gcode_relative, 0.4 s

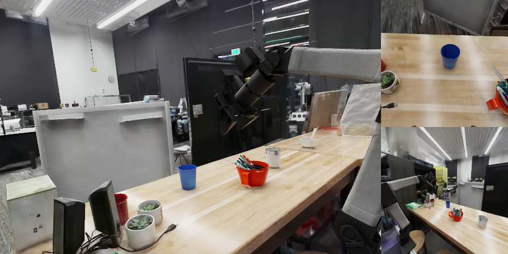R 337 1 281, 79 0 -62, 0 -100 1, 73. Camera -85 522 381, 77 -63 -12, -64 -76 -7

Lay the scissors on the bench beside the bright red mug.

G91 G1 X8.9 Y-33.7 Z-15.1 A-1.5 B-0.6 C4.9 S25.8
